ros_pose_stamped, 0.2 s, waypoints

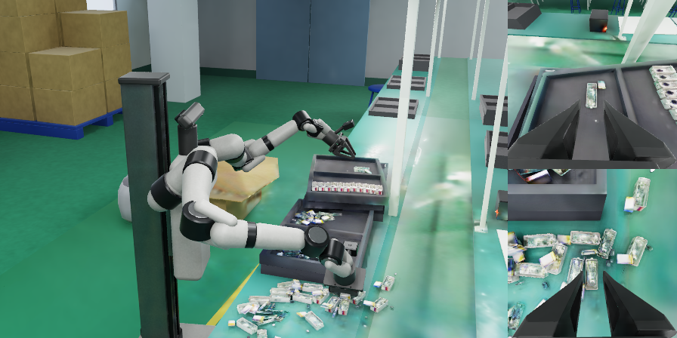R 521 -275 49, 9 46 -88, 98 -19 1, 31. L 565 529 180, 81 -10 -58, -13 -99 0, 35. Base. Camera 433 -1569 875, -12 93 -34, 99 13 0
right_pose: {position: {x: 0.5206, y: -0.2748, z: 0.0487}, orientation: {x: -0.746, y: -0.619, z: -0.190, w: 0.153}}
right_gripper: {position: 0.0305}
left_pose: {position: {x: 0.5652, y: 0.5286, z: 0.1799}, orientation: {x: 0.888, y: -0.060, z: 0.455, w: 0.028}}
left_gripper: {position: 0.0346}
base: {forward: 0.0000, left: 0.0000, turn_left: 0.000}

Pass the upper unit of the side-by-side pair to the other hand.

right_pose: {position: {x: 0.5185, y: -0.2780, z: 0.0339}, orientation: {x: -0.748, y: -0.618, z: -0.188, w: 0.154}}
right_gripper: {position: 0.0299}
left_pose: {position: {x: 0.5633, y: 0.5103, z: 0.1906}, orientation: {x: 0.882, y: -0.087, z: 0.461, w: 0.043}}
left_gripper: {position: 0.0352}
